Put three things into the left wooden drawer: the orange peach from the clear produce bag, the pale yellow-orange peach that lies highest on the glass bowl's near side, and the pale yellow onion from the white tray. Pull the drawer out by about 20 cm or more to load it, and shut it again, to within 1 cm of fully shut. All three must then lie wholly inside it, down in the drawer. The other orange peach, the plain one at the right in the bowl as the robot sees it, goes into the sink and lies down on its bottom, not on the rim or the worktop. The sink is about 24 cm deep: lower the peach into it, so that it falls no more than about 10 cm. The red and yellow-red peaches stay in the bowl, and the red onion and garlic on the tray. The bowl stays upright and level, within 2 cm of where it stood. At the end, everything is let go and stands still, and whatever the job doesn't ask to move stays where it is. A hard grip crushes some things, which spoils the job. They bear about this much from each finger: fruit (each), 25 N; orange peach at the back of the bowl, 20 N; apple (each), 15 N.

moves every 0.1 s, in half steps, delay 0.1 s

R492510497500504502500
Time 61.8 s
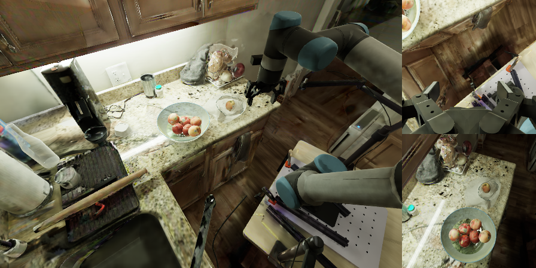C551 R557627393501600497599500514085

R483522494503506506500
R460552488506516513500
R443574480508524517500
R423598473511532523500
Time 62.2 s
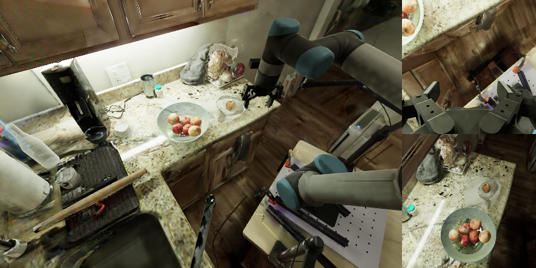C551 R552633392495600500600505508085

R417606471512534525500
R415610470512536529460
R415610470512538529460
R417610469512538527460
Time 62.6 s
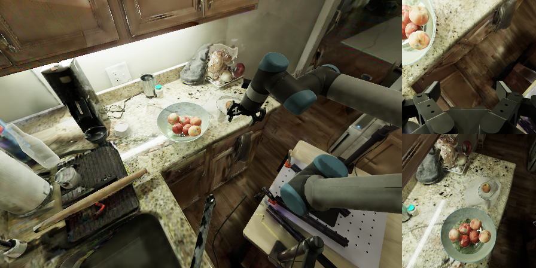C551 R537651387480597511597521487075

R417610469512538527460
R417610471512538527466
R419612469512538527478
R419612471512538527492
